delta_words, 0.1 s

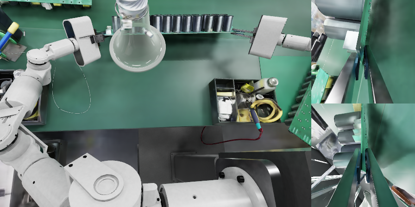R 467 693 539, -76 46 46, -4 67 -74, 6. L -92 727 495, 57 49 66, 24 67 -71, 6. Camera 809, 14 96 26, 99 -15 0

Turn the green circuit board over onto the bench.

R right 1 up 5 away 3 tipnear 2 close 6 L right 1 up 7 away 2 tipnear 2 tipright 1 close 6
